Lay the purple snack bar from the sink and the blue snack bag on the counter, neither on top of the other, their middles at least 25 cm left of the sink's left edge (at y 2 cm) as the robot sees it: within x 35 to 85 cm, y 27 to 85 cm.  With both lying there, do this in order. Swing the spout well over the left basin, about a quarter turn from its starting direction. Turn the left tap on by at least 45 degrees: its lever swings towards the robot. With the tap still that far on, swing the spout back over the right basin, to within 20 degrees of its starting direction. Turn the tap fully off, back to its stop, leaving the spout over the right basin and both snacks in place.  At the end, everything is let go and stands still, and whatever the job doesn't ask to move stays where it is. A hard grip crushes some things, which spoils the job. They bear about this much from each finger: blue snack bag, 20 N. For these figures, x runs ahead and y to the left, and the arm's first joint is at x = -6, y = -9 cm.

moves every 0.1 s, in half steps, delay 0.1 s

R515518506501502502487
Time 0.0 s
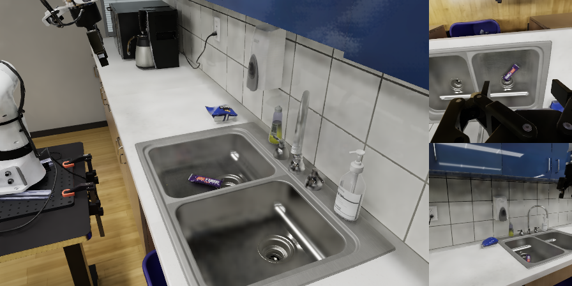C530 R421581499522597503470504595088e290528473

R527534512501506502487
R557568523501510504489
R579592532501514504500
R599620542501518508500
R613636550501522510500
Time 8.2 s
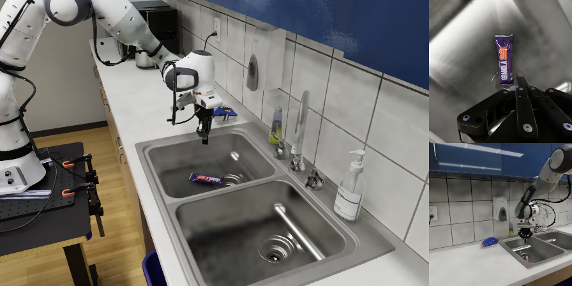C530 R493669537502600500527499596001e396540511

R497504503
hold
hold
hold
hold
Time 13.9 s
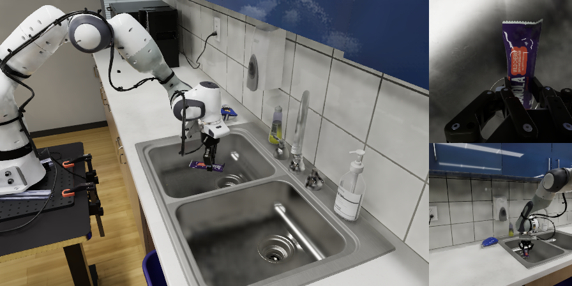C530 R498689534501600501522498597034e405554512

R459316535
R436342565498506501490
R421368589497514499490
R403412612496520499490
R397444625496522499490
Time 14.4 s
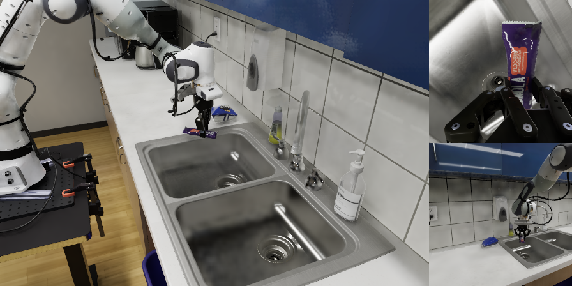C530 R488660549500600503529497596034e391536513

R395472630496524499490
R399486630495524498490
R406492630495524498490
R411492633496524495490
R414492636498524494490
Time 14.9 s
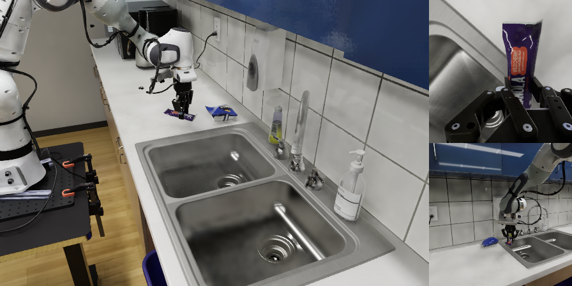C530 R465658577498600501544500590034e380531521

R415490640498524494490
R416490642500524494490
R419490645500524494490
R422490648500524494490
R424490653501524496490
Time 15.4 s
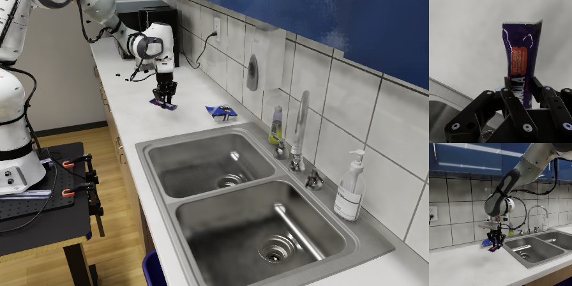C530 R444657603499600501558500581034e373531530

R426496657499524496490
R429500660497524497490
R437522653497524497490
R446540644497522497490
R472574607499520496490
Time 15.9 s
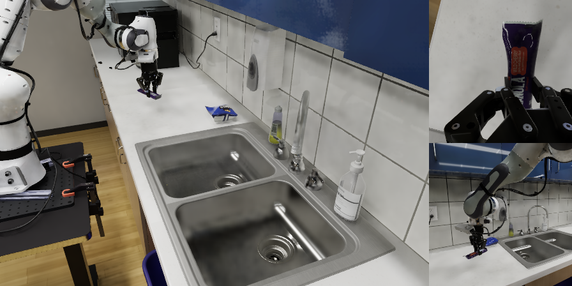C530 R426656627500600501569500572034e367535538

R497602575499516496490
R516604547499510496490
R530596536501506496490
R531574534
R528554533505500496490
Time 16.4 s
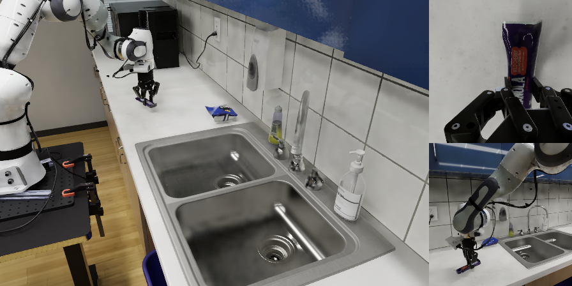C530 R420673634499600497576502565034e368545548

R526532533505498496490
R524516532505498496490
R523508530505498496490
R523504528505498496490
R522506526505498496490
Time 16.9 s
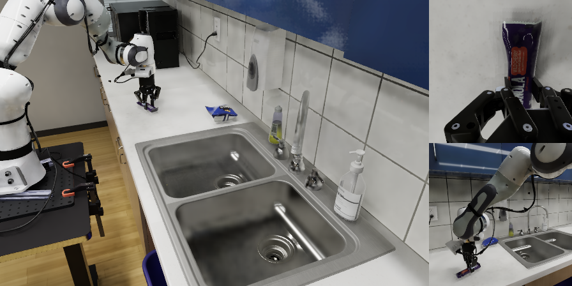C530 R421676635499600498576502565034e369548550

R522506526505498496490
R518508521
R513508514
R508506510
R502502506
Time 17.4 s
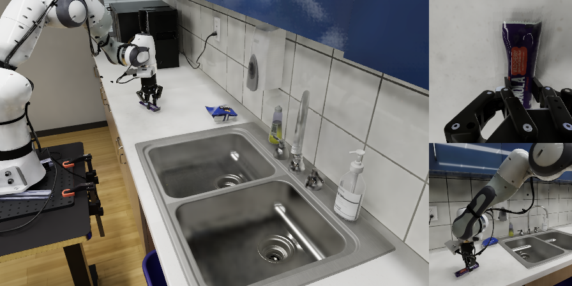C530 R424677638501600499575499566034e370550551

hold
R496496499
R497496499
R497498497
R497498497
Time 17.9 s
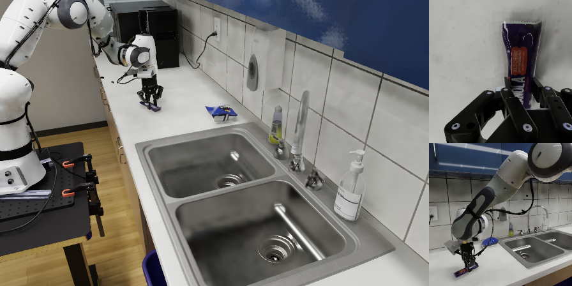C530 R424677639501600500575499566034e370551551

R497498497
R499498496
R499498496
R499498496
R499498496
R499498496
R499498496
R499498496
R499498496
R499498496
R497496497500500500528
R497496497500500500528
R497496497500500500528
R497496497500500500521
R499474498500500500512
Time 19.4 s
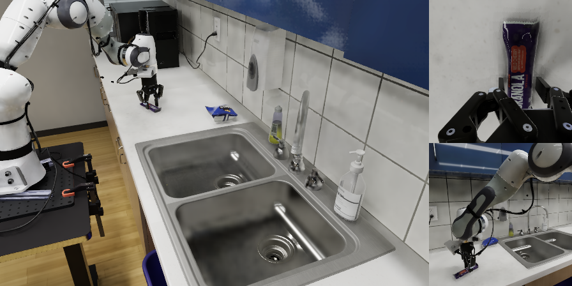C530 R424677638501600500575499566055e370550551

R499452498
R512418492502502499495
R523394479501502497495
R554380456502504495500
R580378438504506492500
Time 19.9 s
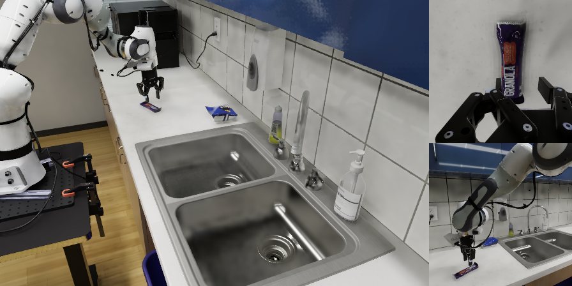C530 R427663639504600503576495565057e370544546

R608412416503508490500
R625448403503508490500
R637484400506506492500
R642504404507506489500
R645510411509506489500
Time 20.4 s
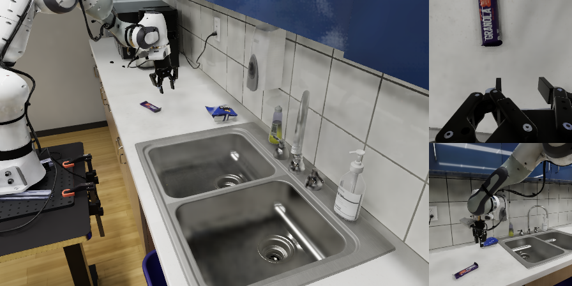C530 R449651623510599506578488562057e372536537

R642510417509506489500
R645508424511506490500
R646510428511508490500
R652514430511508490500
R659516432511506490500
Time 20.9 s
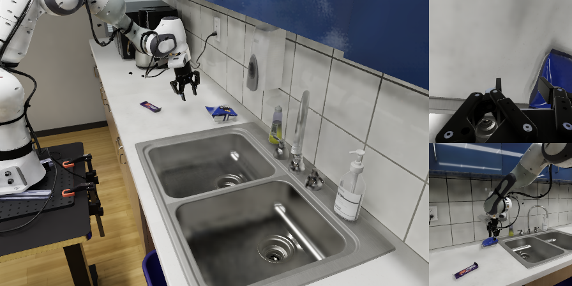C530 R479650601519598511580479557057e381538530

R663522439513506489500
R666526442512506487500
R651540460511506490500
R636550478511504490500
R609552502510504492500
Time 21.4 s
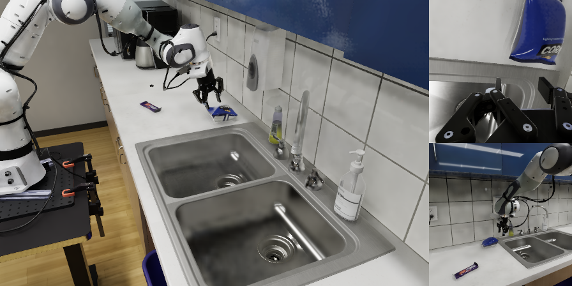C530 R505653585526595515580470552057e391544526

R586550515509502495500
R557538525507500495500
R540524529506500498500
R527516529
R522510526
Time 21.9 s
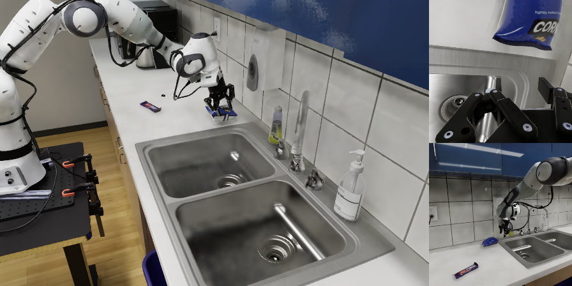C530 R514658584528594516580467551057e398551526

R516510522
R515512520
R512512517
R510508511
R507502508
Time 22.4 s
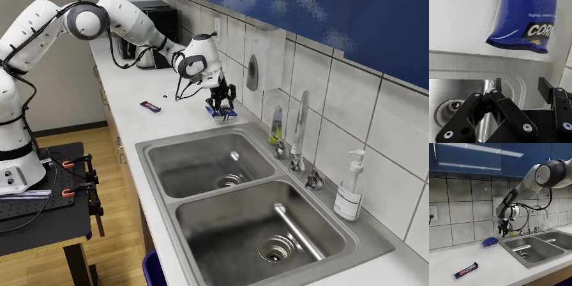C530 R515659586529594518580466550057e399554527

R503496503
R500494500
R497494497
R497498497
R496500495
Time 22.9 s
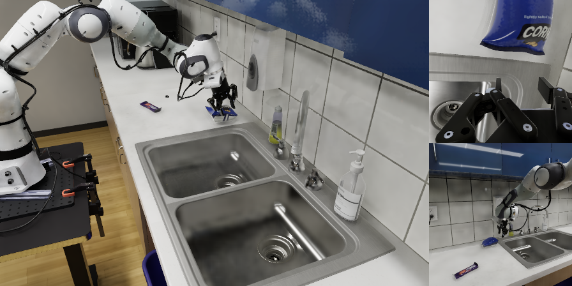C530 R516659587528594518580466550057e399555527

R496500495
R496498495
R496498495
R496498495
R496498495
R497498497
R495498498
R495498498
R495498498
R495498498
R496498499
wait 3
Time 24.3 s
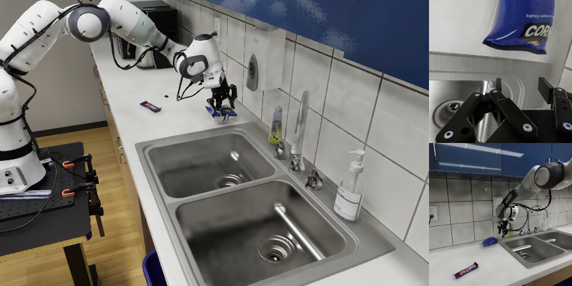C530 R516659587528594518580467550057e399555527

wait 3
R517518511
R530538519501498497500
R546558528
R562574538
R566580538
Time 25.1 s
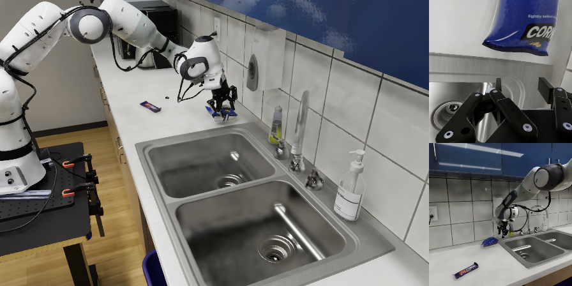C530 R517663588528594518580467551057e401559528

R566580536
R547562539502498499500
R530544543
R510524547504498499500
R497514552
